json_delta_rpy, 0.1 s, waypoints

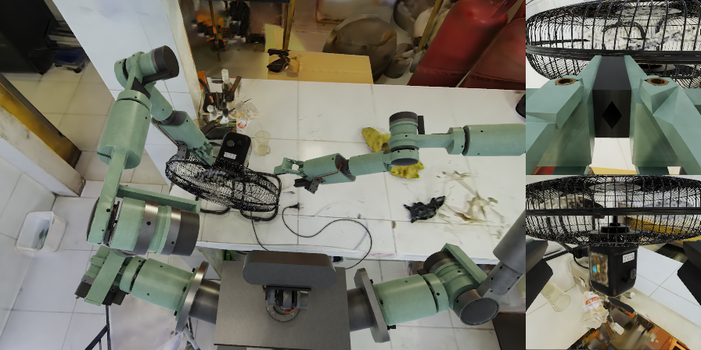R 294 -3 471, 18 71 -68, 3 69 72, 75. L 322 220 504, 3 -30 -95, 27 92 -28, 0. Camera -114 37 1235, 47 3 -88, 6 -100 0

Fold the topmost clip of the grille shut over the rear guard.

{"right": {"position": {"x": 0.0, "y": 0.1, "z": -0.3}, "rotation": {"roll": 0.1, "pitch": 0.0, "yaw": 0.0}, "grip": 1.00}, "left": {"position": {"x": 1.2, "y": 0.1, "z": -0.9}, "rotation": {"roll": -0.1, "pitch": -0.1, "yaw": 0.2}}}
